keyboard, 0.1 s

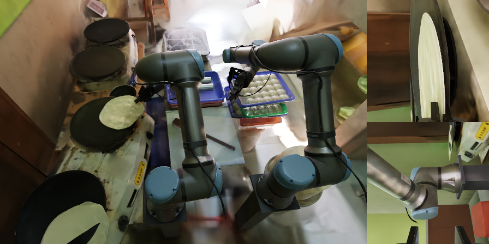R 241 744 730, -56 0 -83, 1 100 0, 40. L -265 865 805, -73 23 -64, 18 97 15, 5. Camera 1013, 0 80 61, 100 0 0

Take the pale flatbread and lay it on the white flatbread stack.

R> x1 L> d1 r5 k2 j2 x5
